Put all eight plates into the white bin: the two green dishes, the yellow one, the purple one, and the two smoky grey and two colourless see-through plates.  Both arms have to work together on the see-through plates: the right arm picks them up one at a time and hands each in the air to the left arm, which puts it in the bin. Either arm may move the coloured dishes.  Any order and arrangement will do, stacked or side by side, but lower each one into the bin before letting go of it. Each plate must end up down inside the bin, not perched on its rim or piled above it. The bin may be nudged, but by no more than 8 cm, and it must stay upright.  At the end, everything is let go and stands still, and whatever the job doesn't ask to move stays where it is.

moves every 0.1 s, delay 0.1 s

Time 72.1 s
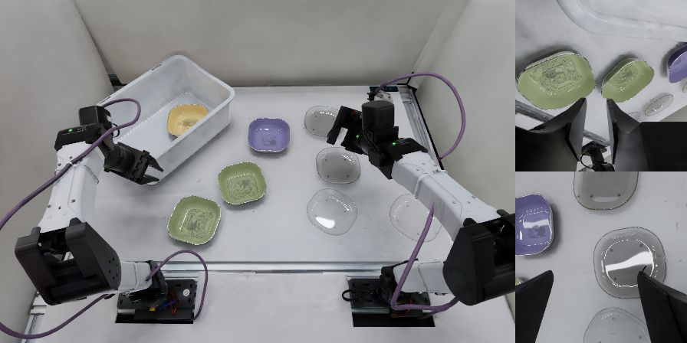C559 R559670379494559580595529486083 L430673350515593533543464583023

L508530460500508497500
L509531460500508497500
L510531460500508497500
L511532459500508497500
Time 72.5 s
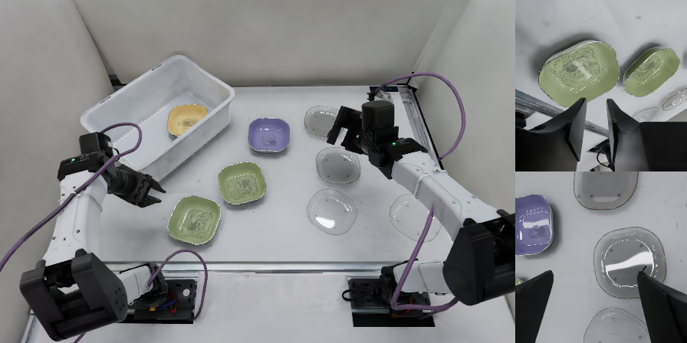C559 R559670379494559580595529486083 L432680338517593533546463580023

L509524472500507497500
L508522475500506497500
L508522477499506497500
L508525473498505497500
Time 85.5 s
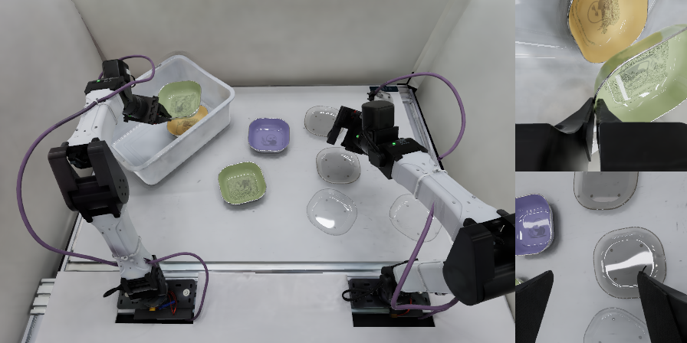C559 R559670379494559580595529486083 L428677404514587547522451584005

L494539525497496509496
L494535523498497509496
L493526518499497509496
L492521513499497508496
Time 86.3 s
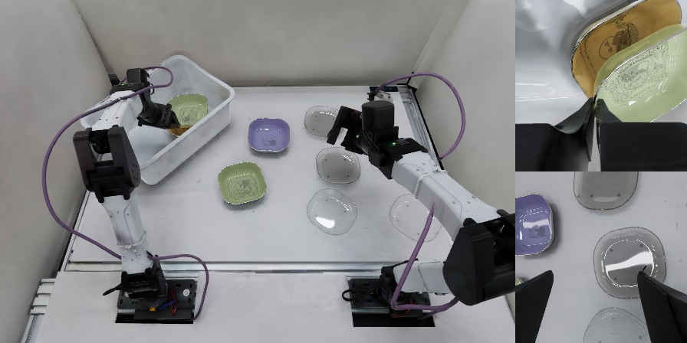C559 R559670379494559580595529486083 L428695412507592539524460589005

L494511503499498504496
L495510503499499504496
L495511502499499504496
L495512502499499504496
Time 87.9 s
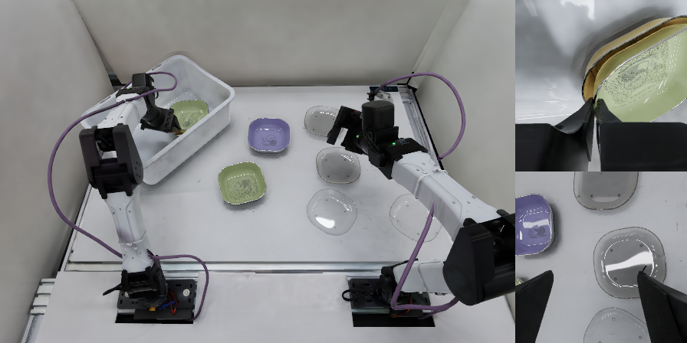C559 R559670379494559580595529486083 L427702413503593536524464590005

L499501498
L499501498
L500501498
L500501498
L500501498
L500501498
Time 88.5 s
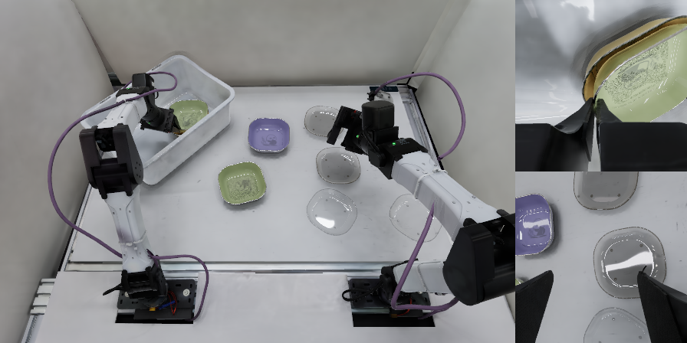C559 R559670379494559580595529486083 L427702413503593536524464590005

hold
hold
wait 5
L500498500500500500519
L500498500500500500519
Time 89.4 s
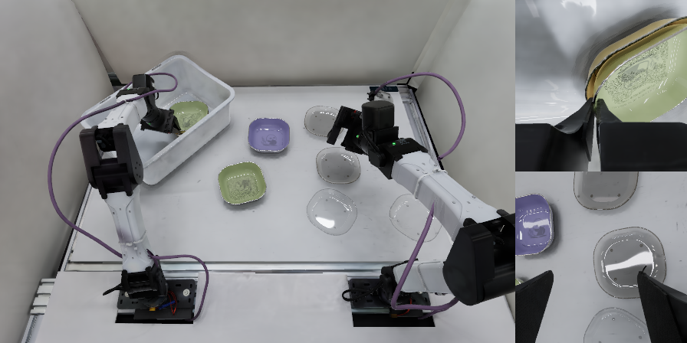C559 R559670379494559580595529486083 L427702412503593536524465590005

L500493500500500500517
L500489500
L500478497
L500468494
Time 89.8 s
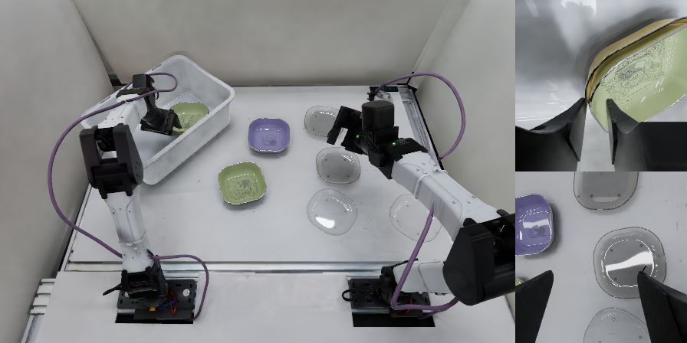C559 R559670379494559580595529486083 L427702412503593536524465591022

L503453488501502500500
L505440482
L511426472502504500500
L516417465503505500500
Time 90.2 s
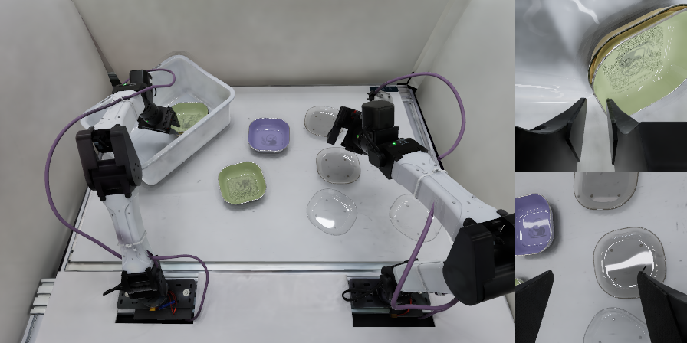C559 R559670379494559580595529486083 L427695409503594535524466591022

L515437471502505500500
L520447466500506500500
L522456462498506499500
L525466456497506499500
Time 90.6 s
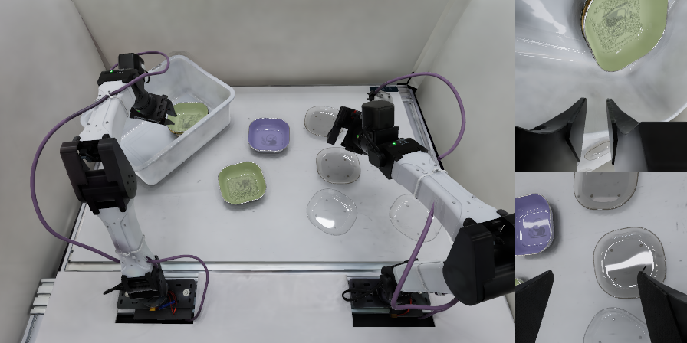C559 R559670379494559580595529486083 L431675402503592540526461588022

L527470453497506499500
L529482451497506499500
L530493453497505499500
L529508455496505498500
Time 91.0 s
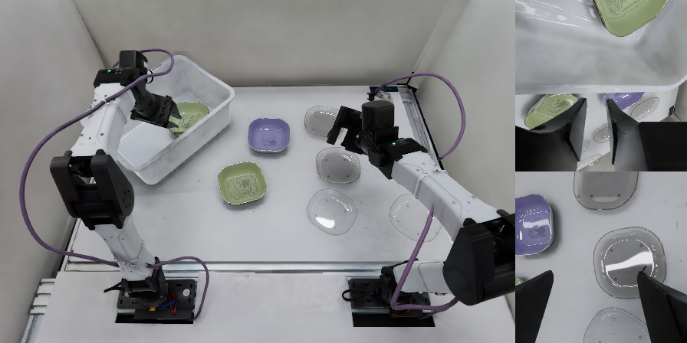C559 R559670379494559580595529486083 L439667391506592540531461587022

L529514460497504498500
L527516466499504498500
L527516470501503498500
L527516472502503498500
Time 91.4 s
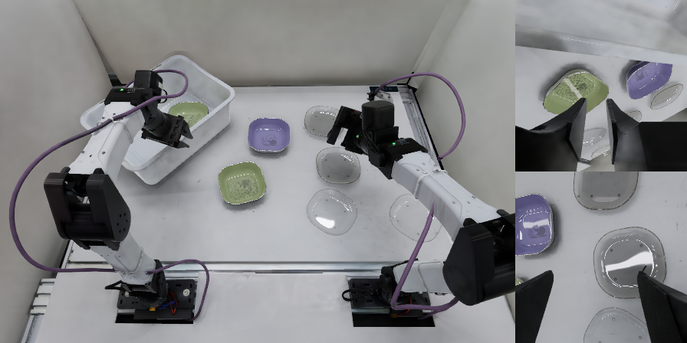C559 R559670379494559580595529486083 L448672376509594534535465587022

L526517473502503498500
L526517474503503498500
L525518474503502498500
L525519473502502498500
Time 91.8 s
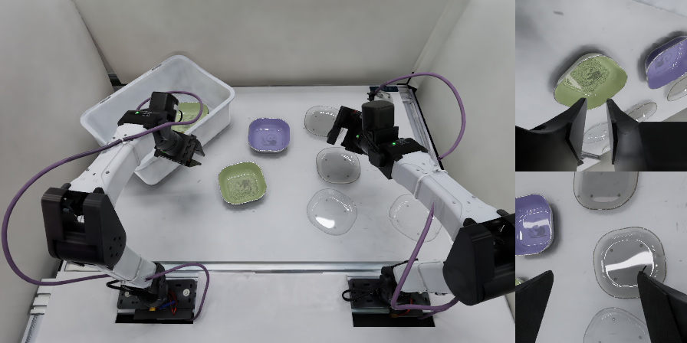C559 R559670379494559580595529486083 L456679366512593533537465586022

L524519474502502499500
L523520475503501499500
L523521474502501499500
L514514484
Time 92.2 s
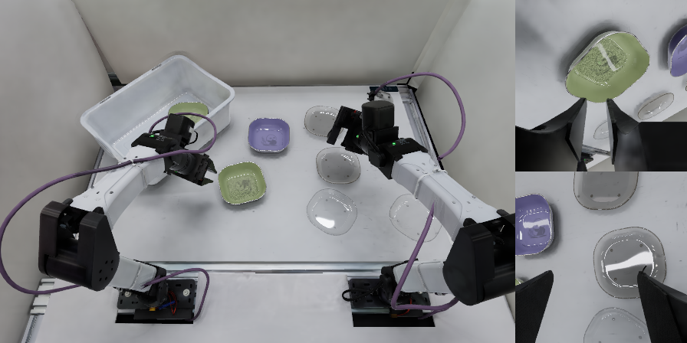C559 R559670379494559580595529486083 L465686355515593533540464584022

L513511488
L511511490503499500500
L512514485
L508511488501501501500
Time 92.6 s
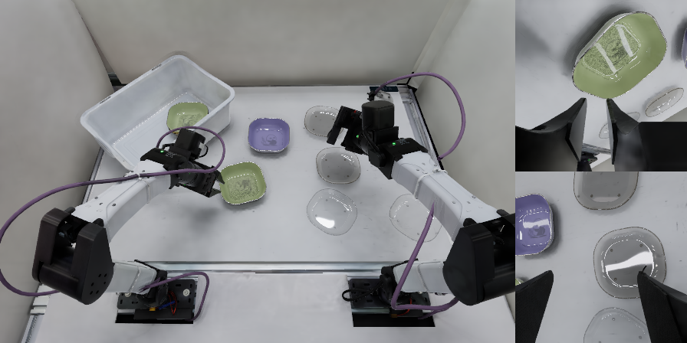C559 R559670379494559580595529486083 L470690350517593534541462583022

L506508493
L505507495
L505509492501500501500
L504508492
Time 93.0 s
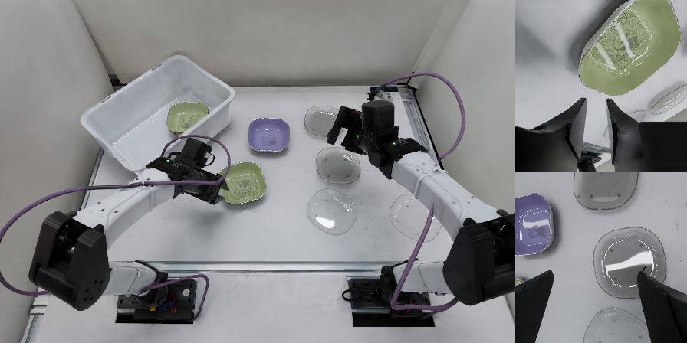C559 R559670379494559580595529486083 L473692346518592534541461583022

L503506494
L503506494
L503506494500501501500
L502506494
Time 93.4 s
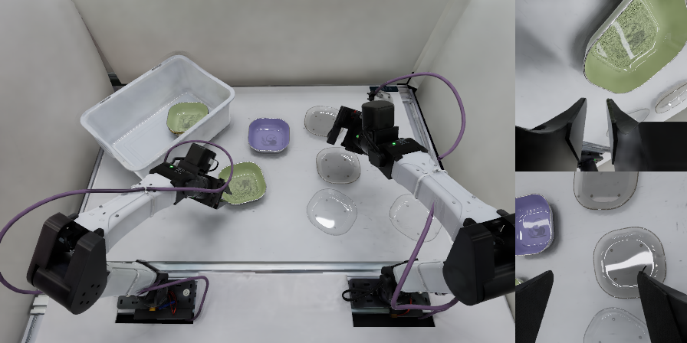C559 R559670379494559580595529486083 L474694344519592535541461582022

L500505496
L499504497
L498503498
L498502498
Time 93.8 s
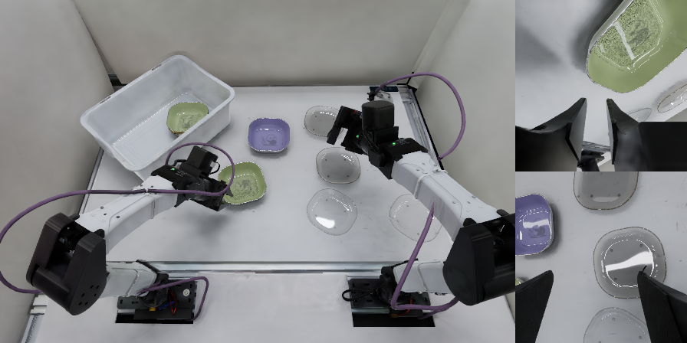C559 R559670379494559580595529486083 L475695343519592534541461582022

L498502498
L498502498
L498502498
L498502498
L499502498
L499502499
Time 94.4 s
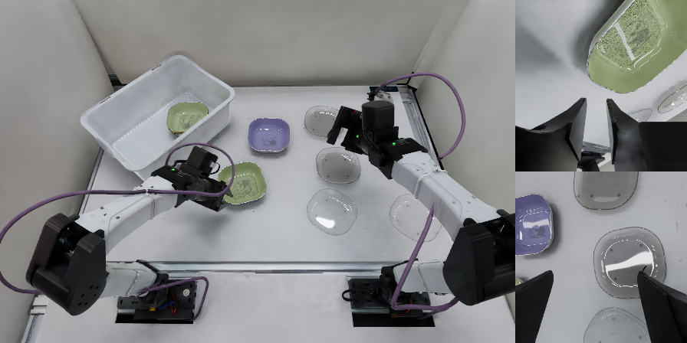C559 R559670379494559580595529486083 L475695343519592535541461582022

hold
hold
hold
L500509501500500501517
L501518504501500501517
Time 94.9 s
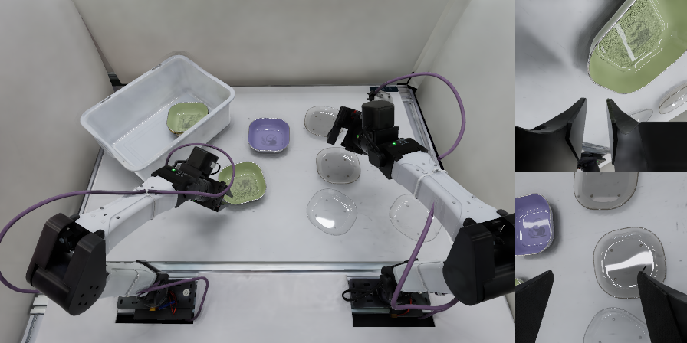C559 R559670379494559580595529486083 L475695343518592535542461582025

L502524506501500501512
L504524509
L506520512
L507514512503500499500
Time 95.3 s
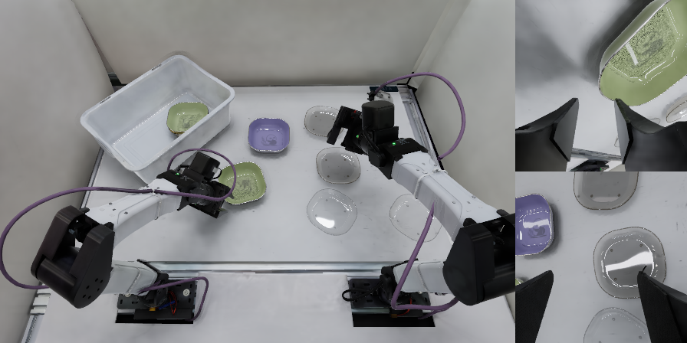C559 R559670379494559580595529486083 L474702343516593534542463583039

L506512511503500499500
L505511509
L504509508
L504510507
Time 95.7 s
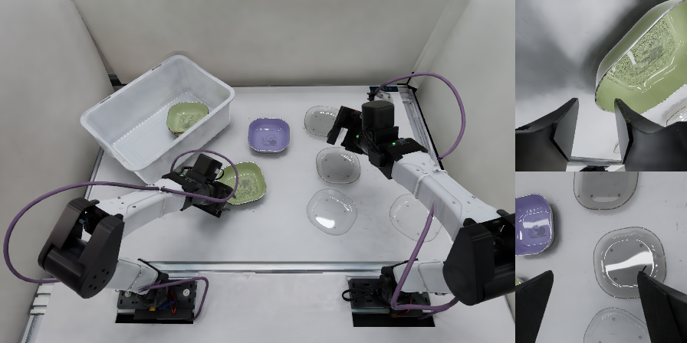C559 R559670379494559580595529486083 L475705345517592535542461582039

L503510506
L502511505
L502509503
L502506503
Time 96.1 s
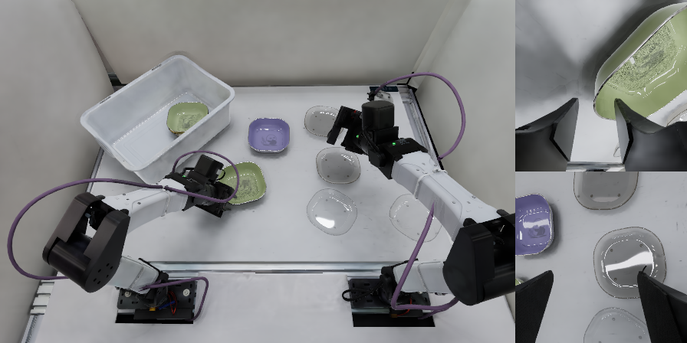C559 R559670379494559580595529486083 L476707346517592536542461582039

L502504503
L502503503
L501503502
L501503501
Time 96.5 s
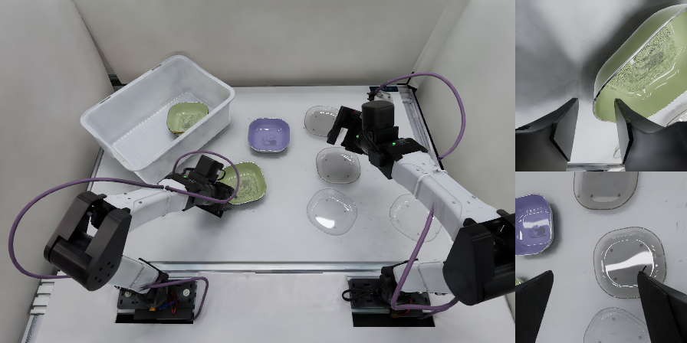C559 R559670379494559580595529486083 L476708346517592536542460582039

L501502501
hold
hold
hold
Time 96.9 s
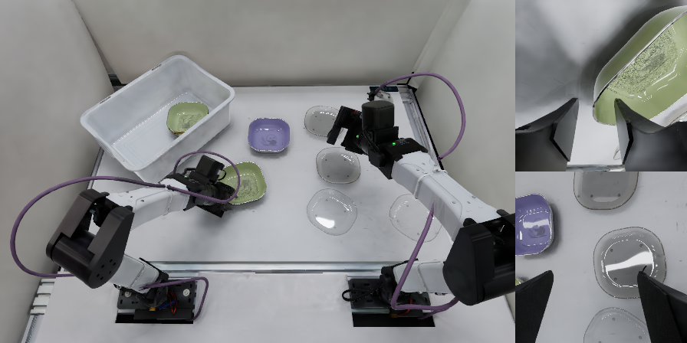C559 R559670379494559580595529486083 L476708347517592536542460581039

hold
L500500500500500500461
L500500500500500500461
L500500500500500500475
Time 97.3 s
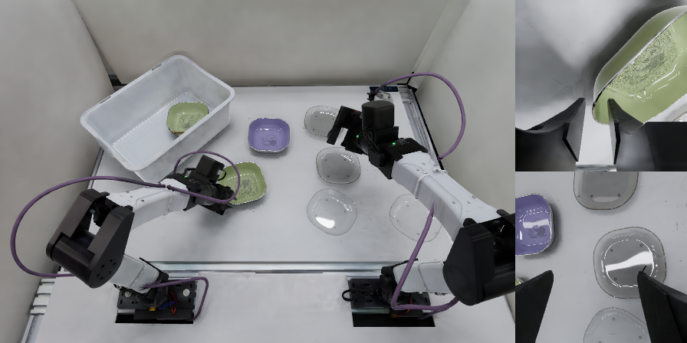C559 R559670379494559580595529486083 L476708347518591537542459581016

L498502497499500501495
L498501498499501501495
L499500498499501500495
L499500498
L499500498
L499500498
L499500498
L498489500
L497478502500501500495
L492458511502501499495
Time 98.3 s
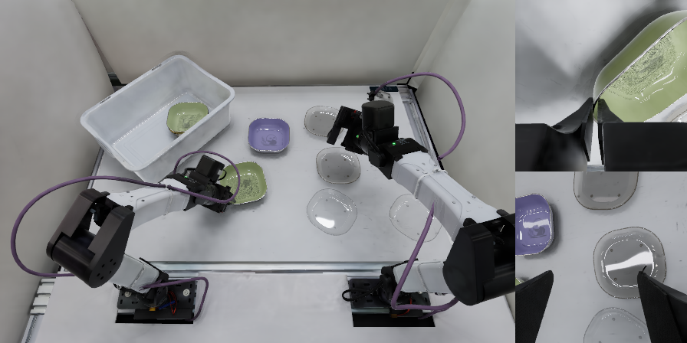C559 R559670379494559580595529486083 L476708347517592536542460581006

L488438523506501498495
L486424538511500495495
L486420543513501494495
L491443529509502495495
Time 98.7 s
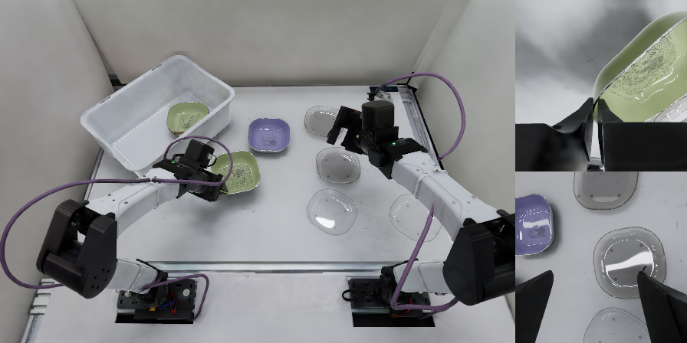C559 R559670379494559580595529486083 L471695352516591539542458581006

L498466515505503496495
L504483504503503497495
L507486503503502496495
L507484507505501495495
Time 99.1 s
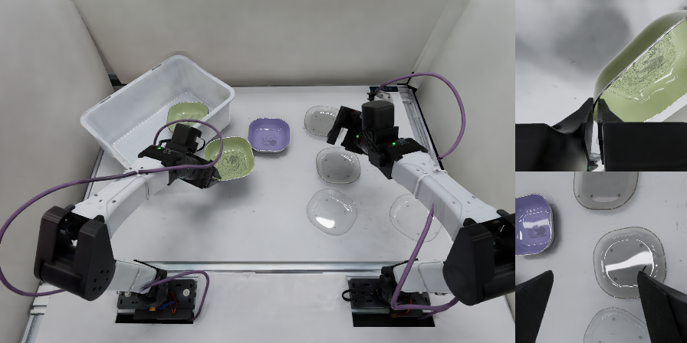C559 R559670379494559580595529486083 L467688356516590540543457579006

L507483509505501495495
L507483510506500495495
L506484510506500496495
L504487508505500497495
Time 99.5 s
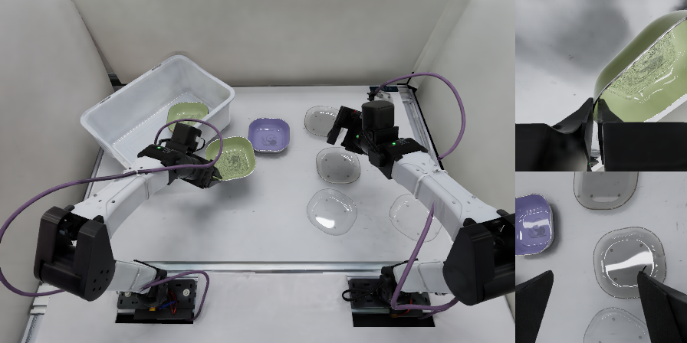C559 R559670379494559580595529486083 L468686356518590540543456579006

L502492507504499498495
L502496506
L501499504
L500500502
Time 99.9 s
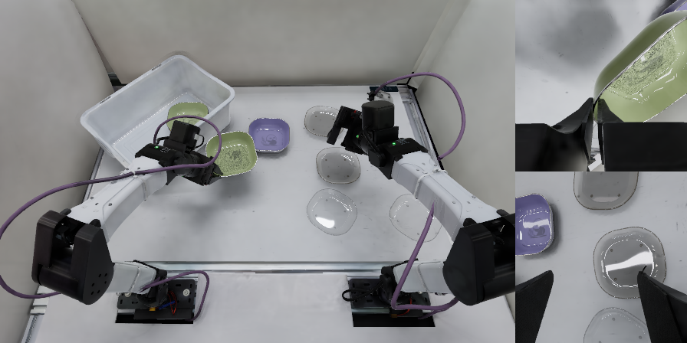C559 R559670379494559580595529486083 L469683358520588544542452577006

hold
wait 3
L496495505
L492487511501500500495
L484472523503500499495
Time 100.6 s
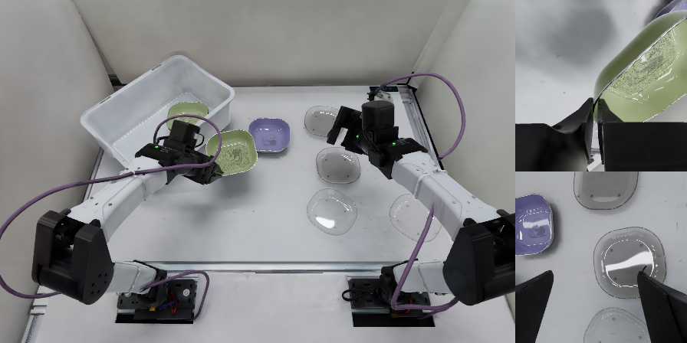C559 R559670379494559580595529486083 L469682359521587545542450576006

L475465530504501499495
L473471529501502500495
L475481525499503501495
L477494521495504501495
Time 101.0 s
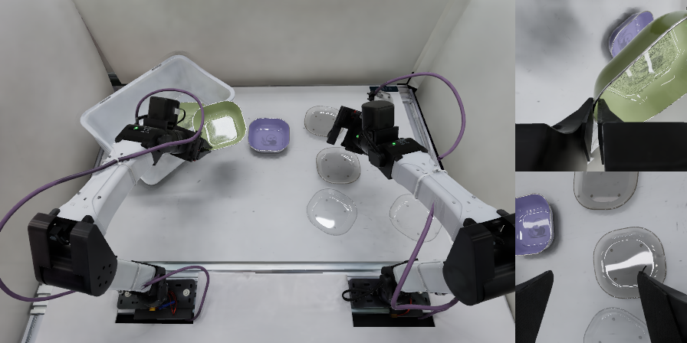C559 R559670379494559580595529486083 L462667372521580556536441572006

L477500520494504500495
L475503522494504500495
L474503523494504499495
L475504524494504499495
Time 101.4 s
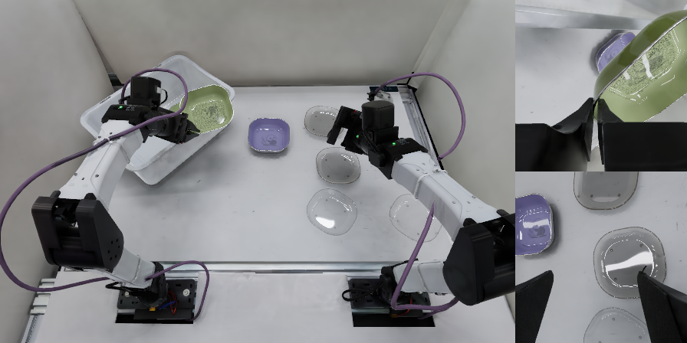C559 R559670379494559580595529486083 L453663382520580556535441573006

L475505525494503498495
L475509525494503498495
L475512524493503498495
L476518524493504499495
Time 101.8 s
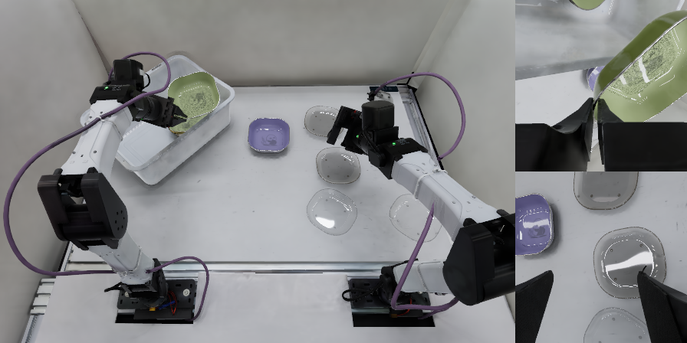C559 R559670379494559580595529486083 L443661393520580556532440573006

L477522524492504499495
L479529522491505500495
L480534521490505501495
L483541517490505502495
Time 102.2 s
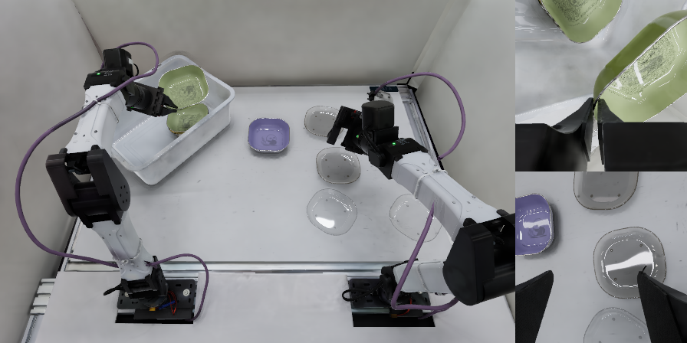C559 R559670379494559580595529486083 L434665404519582554532443575006

L485545514489506502495
L487549510489506503495
L487550509489506504495
L489551505489505504495
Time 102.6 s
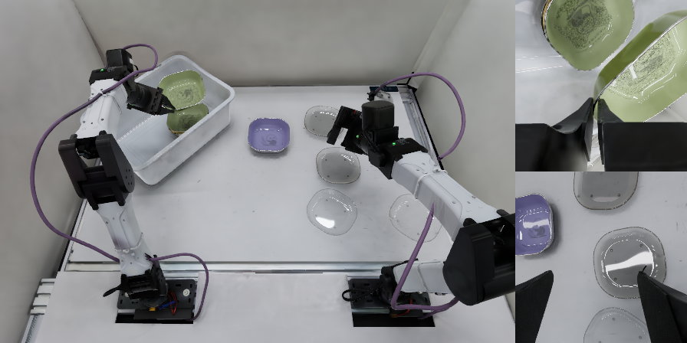C559 R559670379494559580595529486083 L430675412519585549536448577006

L490548502489505505495
L492541499490504504495
L493535496490503503495
L495531493491503502495
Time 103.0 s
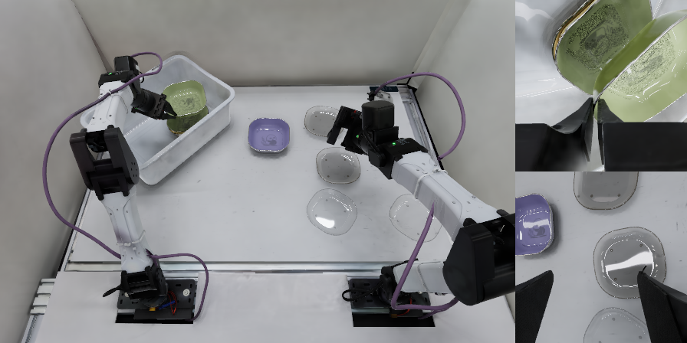C559 R559670379494559580595529486083 L427687415517589543539454579006

L496528491491502502495
L497527489491502501495
L497526489491502501495
L498524490492502501495
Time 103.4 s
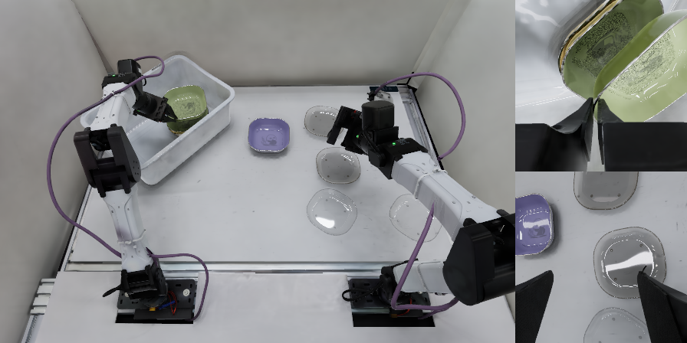C559 R559670379494559580595529486083 L427691416517590540540456580006

L498523490492502500495
L498523489492502500495
L498523489492502500495
L498521489492502500495
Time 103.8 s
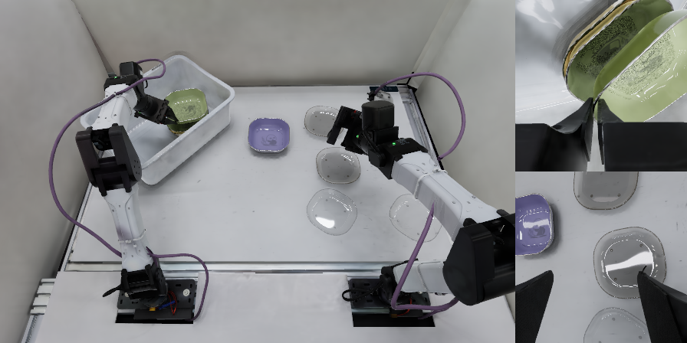C559 R559670379494559580595529486083 L427694416517591539541458581006

L498519489493502500495
L498516490493502500495
L498514489494502500495
L498514489494502500495
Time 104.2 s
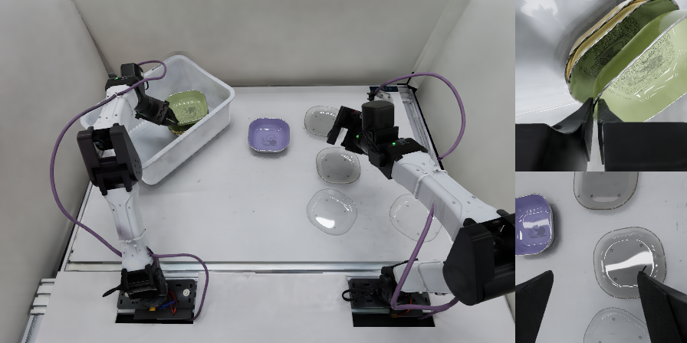C559 R559670379494559580595529486083 L427695416517591538541459582006

L499515489493502500495
L499514489494501500495
L500512491494501500495
L500506494497500500495
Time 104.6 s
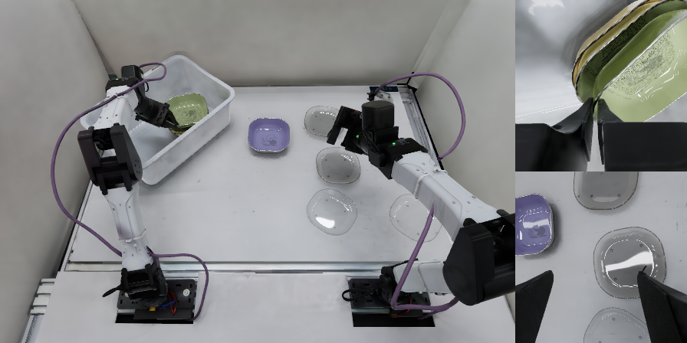C559 R559670379494559580595529486083 L426698414517592534542462582006

L500502497
hold
hold
R504502496499501502460 L500499500500500500518
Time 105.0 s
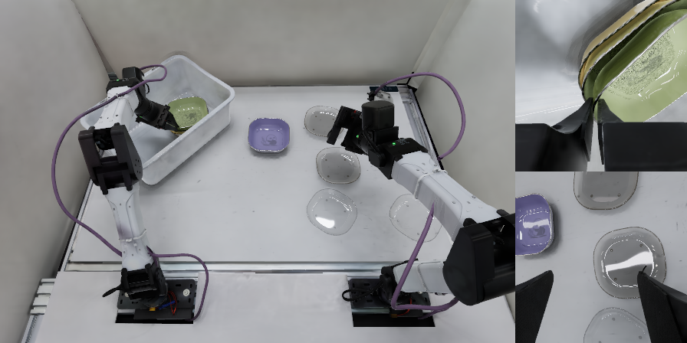C559 R559670379494559580595529486083 L426699413517593532542463583006

R508504492498503503460 L500499500500500500518
R516508482497505507467 L500494500500500500516
R524512472495508510493 L500490500
R530512465494510513500 L499479497
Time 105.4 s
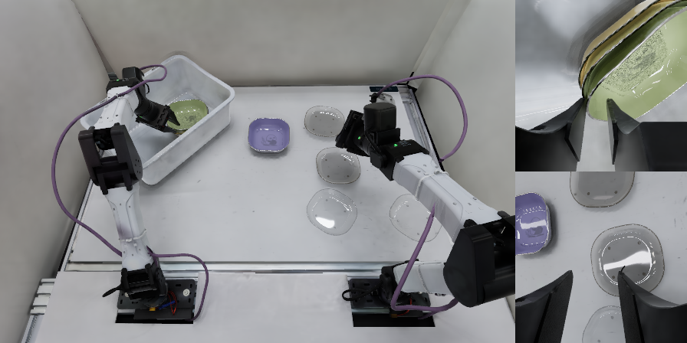C559 R561672377495561579594530483041 L426699413517593532542464583023

R529511463494511515500 L498469495
R526513463493510515500 L503459492501499500500
R523518463492509515500 L508452488501498501500
R514516471492506513500 L510454488
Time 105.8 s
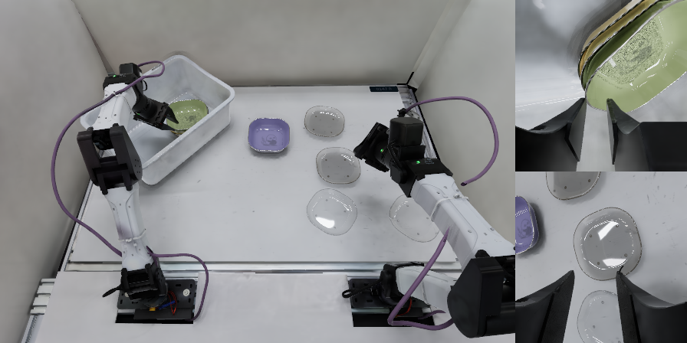C559 R573674368498563578587540470039 L426695412517594531542465584023

R511515473493505512500 L517447488503497501500
R509514475493505511500 L526443490505496502500
R512515473493506511500 L535442489505495502500
R508512477494504509500 L531451490504496501500
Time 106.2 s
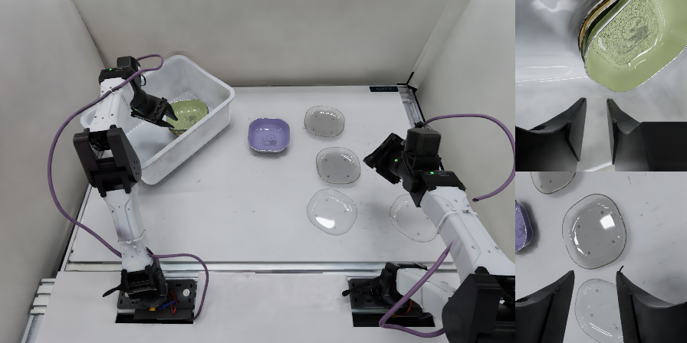C559 R578677361498566575580546462039 L429686409516594531540465585023

R509513476494504510500 L532455489504495501500
R511515473494505511500 L530460487503493501500
R513516472494506512500 L529462488502493502500
R515517467493507513500 L536464485503493502500
